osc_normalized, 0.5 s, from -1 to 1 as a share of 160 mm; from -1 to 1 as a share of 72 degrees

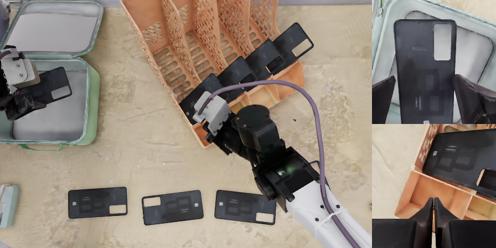R 372 -46 91, 45 59 -67, 80 -60 1, 1. L 461 367 135, 26 -55 -79, -94 -33 -8, 76. Camera 299 1 713, 13 2 -99, -1 -100 -2

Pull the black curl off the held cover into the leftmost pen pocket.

[0.000, 0.003, 0.001, 0.000, 0.000, 0.000, 1.00, -0.031, -0.004, -0.502, -0.008, 0.021, 0.001, -0.35]
